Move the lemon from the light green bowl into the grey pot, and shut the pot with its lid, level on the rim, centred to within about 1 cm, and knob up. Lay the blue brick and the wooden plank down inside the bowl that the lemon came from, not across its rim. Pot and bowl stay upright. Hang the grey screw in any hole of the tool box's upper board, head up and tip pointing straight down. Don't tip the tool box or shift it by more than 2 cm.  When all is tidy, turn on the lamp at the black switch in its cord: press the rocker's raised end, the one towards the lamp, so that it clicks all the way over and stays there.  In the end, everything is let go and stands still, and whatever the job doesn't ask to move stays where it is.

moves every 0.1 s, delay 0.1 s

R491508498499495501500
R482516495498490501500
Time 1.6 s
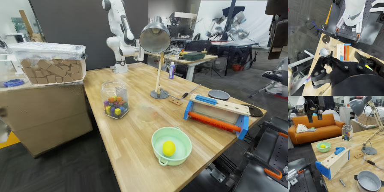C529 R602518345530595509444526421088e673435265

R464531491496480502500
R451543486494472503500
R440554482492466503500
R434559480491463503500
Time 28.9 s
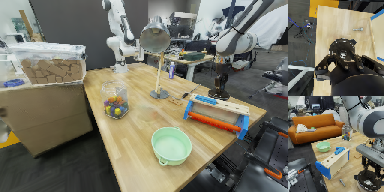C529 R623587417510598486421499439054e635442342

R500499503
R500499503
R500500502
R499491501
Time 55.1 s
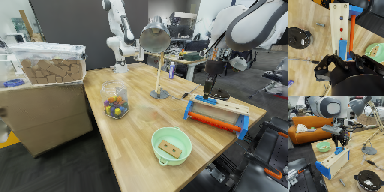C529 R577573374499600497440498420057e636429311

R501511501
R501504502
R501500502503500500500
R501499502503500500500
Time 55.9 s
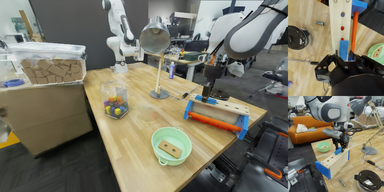C529 R576577374499600499440499420049e634430315

R502499498500500500460
R501499499500500500467
R501499499500500500468
R501499499500500500468
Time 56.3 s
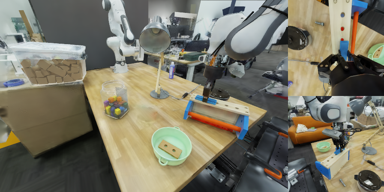C529 R577577374499600499440499420032e634430314

R501499499500500500468
hold
hold
hold
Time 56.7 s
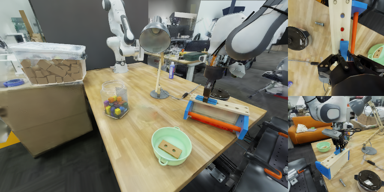C529 R577577374500600499440499420032e634430314

hold
R499488500
R499478500
R492471492500495500490
R485468484499490499490
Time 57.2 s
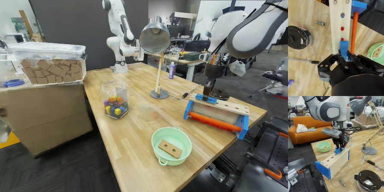C529 R576574374499600500440500420032e635429312

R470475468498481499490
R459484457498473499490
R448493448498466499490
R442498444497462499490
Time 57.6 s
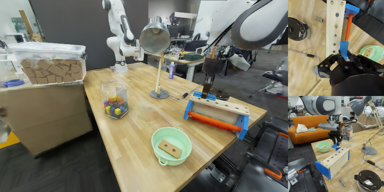C529 R568567365499600502455501411032e637428306

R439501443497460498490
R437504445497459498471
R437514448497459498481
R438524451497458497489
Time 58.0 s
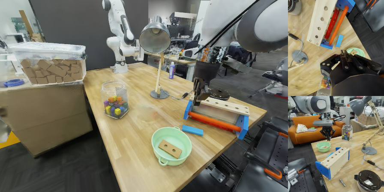C529 R551566347498600502492502400006e634428303

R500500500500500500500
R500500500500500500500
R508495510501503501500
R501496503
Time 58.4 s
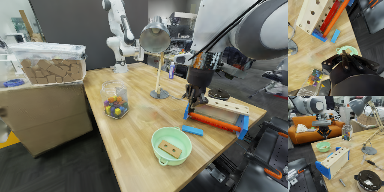C529 R545568340498600502505502400000e630429305

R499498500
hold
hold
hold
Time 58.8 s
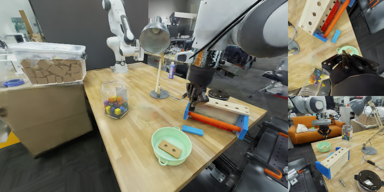C529 R545567340498600503505503400000e631429304

R505510506505504499500
R511519512511510497500
R517530518517517496500
R516530516515517497500
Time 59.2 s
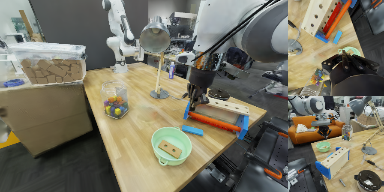C529 R547569342500599510502510401000e631429304

R516535518516519497500
R511530516513517498500
R513535519516520498500
R509529516513517498500
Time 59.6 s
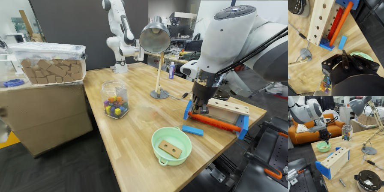C529 R553577347506596527488527405000e626431308

R513537523518521496500
R512546527517519496500
R510556531516517496500
R506559528511512497500
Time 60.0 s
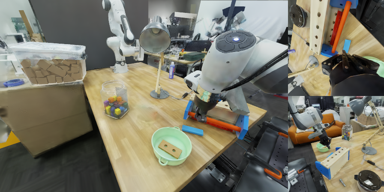C529 R559586350513591540474541413000e619435313

R503558527507508497500
R499548524505505498500
R496538520503503499500
R494525515503503499500
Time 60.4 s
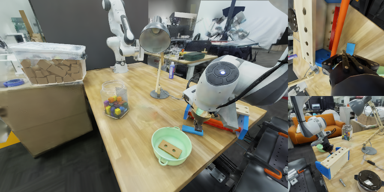C529 R562601355518588543469547417000e608442320

R493515511502502500500
R493509509
R495506508
R494505503499502502500
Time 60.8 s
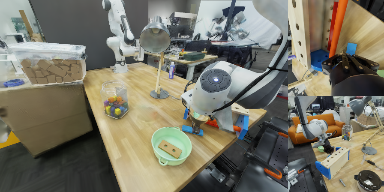C529 R561604357518588543469547417000e605446322

R493506497496502503500
R491506492493501504500
R492506488490502504500
R494505486488502504500
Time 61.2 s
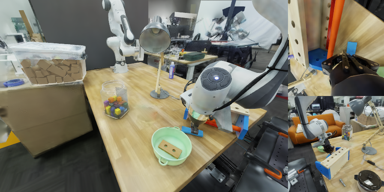C529 R559605355515590541468544416000e605446322

R496505485487502503500
R497504483487501503500
R497503482487501503500
R499502487490500502500
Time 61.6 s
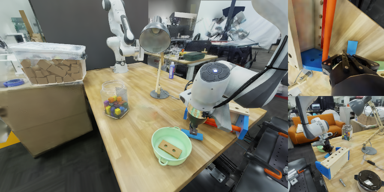C529 R556605351511594531465533412000e606446324

R502502492494500501500
R503494496493500501500
R504486497490501502500
R504475493485501505525
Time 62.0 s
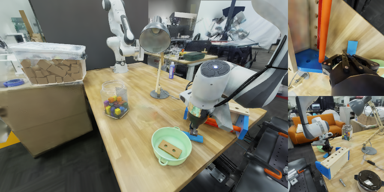C529 R555606348509597524464526410000e608445325

R504467491481500507525
R507466487481500508540
R508469485483499507540
R510479488489499505530
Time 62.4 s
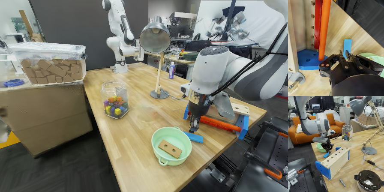C529 R553598345502600506462507408027e616441328

R509488491494499502520
R507494495497500501510
R505497496
R503497498
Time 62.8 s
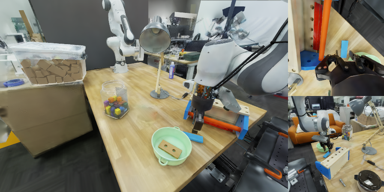C529 R555595343499600500463500407052e621439328

R503497499
R503497501
R502498501
R502498501
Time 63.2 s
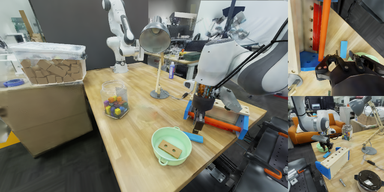C529 R555595342499600499462498407051e622438328

hold
hold
hold
hold
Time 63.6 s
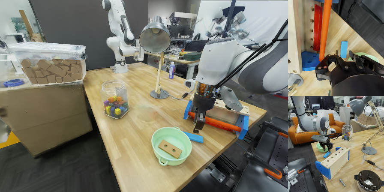C529 R556594343499600499462498407051e622438328

hold
R498510496500498500500
R497519492
R497530491500497500500
R497538491
R497539494
R496537498
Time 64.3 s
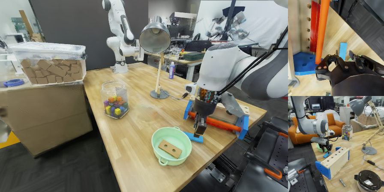C529 R556599340498600499466498406051e619440329

R494527501
R493519503
R493513503
R494510504
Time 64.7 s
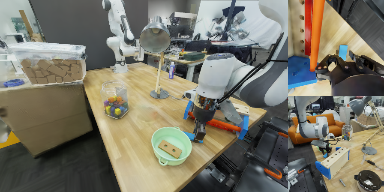C529 R556605339498600498466497406051e614444332

R495509503
R496509503
R497508502501500499460
R497507501500500499460
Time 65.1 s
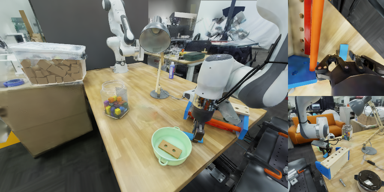C529 R555606340499600499466498406050e613445332

R498504500500500499460
R500502501500500500462
R501500500500500499468
R502500500500500499468
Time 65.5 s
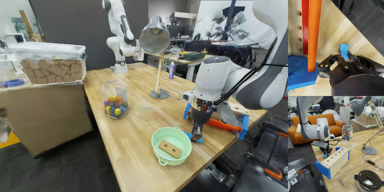C529 R554607340499600499465498406032e612446333

R502500500500500499468
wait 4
R505490499
R508480497
R514461488500497500490
R519444480500494500490
R524432468501489500490
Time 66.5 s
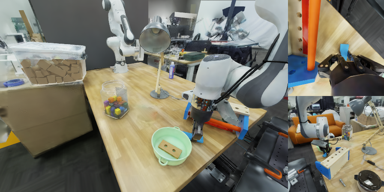C529 R554604337499600497466497406032e615444331

R529427462503485500490
R519438461505482499490
R510451465507481498490e530468406
R487469471508480498490
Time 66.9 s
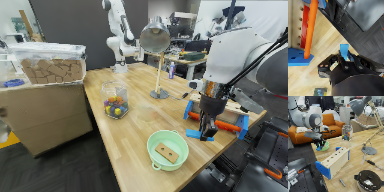C529 R554586324497600492477492403032e626433318

R464481475506480499490
R450491481503482500490
R442499486501484500490e472520546
R446510505499486500490e467527557
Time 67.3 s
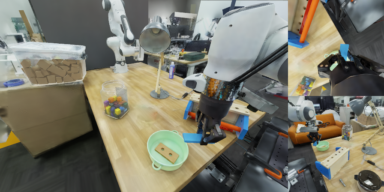C529 R545579315499600500498500400032e626431309

R451518521497487499490
R461530533496489499490
R469539538497489499490
R479548526497491499490
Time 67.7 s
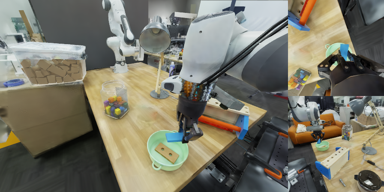C529 R532583321499600501510501400032e618438323

R486554514498493499490
R489543503498495500490
R489529497499497502490
R491518496499498502490
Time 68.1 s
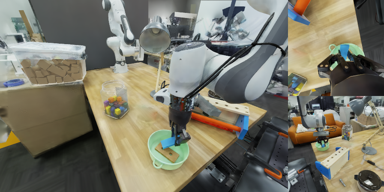C529 R529596327502600499516499401032e610448334

R496515497
R499516499
R500517499
R501519499
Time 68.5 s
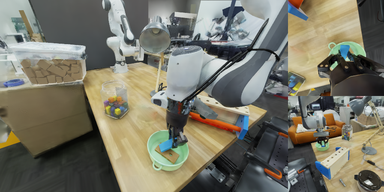C529 R527598326501600500517500401032e607450334

R501519499
R501515498
R500510498
R499506498
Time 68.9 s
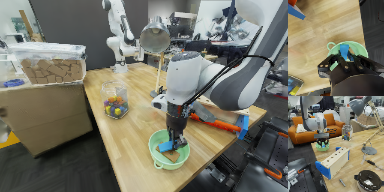C529 R528602326502600499517498401032e606452335

R498504498
R498503498
R498503498
R498503498
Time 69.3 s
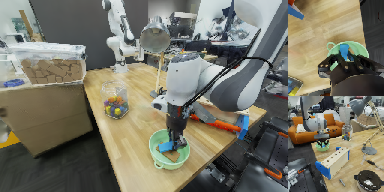C529 R528602326502600499517498401032e605453336

R499502498
hold
hold
hold
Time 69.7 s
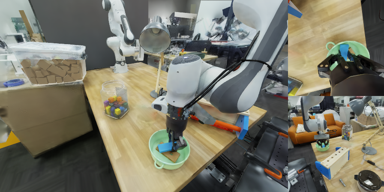C529 R527603326500600498517498401032e605453336

hold
R501498500
R501498500
R501498500
R501498500
R501498500
R501498500
R501498500
R501498501
R501498501
R501498501
R501498501
R501498501
R501498501
R500498501
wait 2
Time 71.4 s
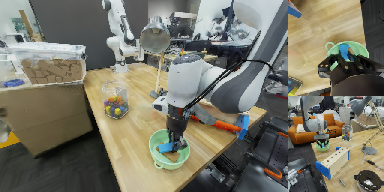C529 R528603326500600498517498402032e605453336

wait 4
R502500502
R505499505
R506499507
R507498508
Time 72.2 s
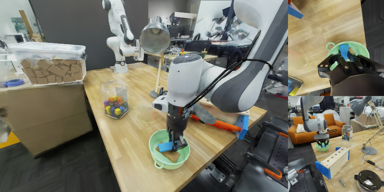C529 R528603327500600498517498401032e605453336

R507498508
R508497508
R505498505
R503498502
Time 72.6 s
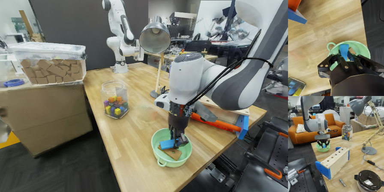C529 R530603329501600499515499401032e607452336

hold
hold
R497500497
R495500495
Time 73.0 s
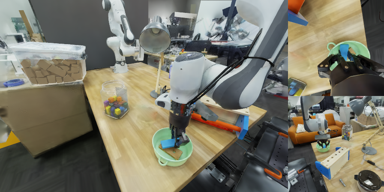C529 R531602330501600499515499401032e607452336

R493501494
R492501493
R493502494
R493502495
